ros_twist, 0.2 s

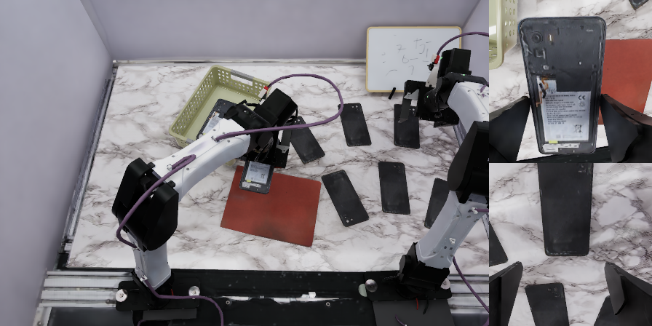R 432 -418 99, 46 -11 -88, -23 -97 0, 92. L 301 39 143, 42 -12 -90, -26 -97 0, 75. Camera -155 76 940, 49 0 -87, -3 -100 -2

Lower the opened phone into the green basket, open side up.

right_twist: {linear: {x: 0.000, y: 0.001, z: 0.009}, angular: {x: 0.00, y: 0.00, z: -0.01}}
right_gripper: {position: 0.092}
left_twist: {linear: {x: 0.076, y: 0.043, z: 0.007}, angular: {x: 0.01, y: 0.01, z: -0.07}}
left_gripper: {position: 0.062}
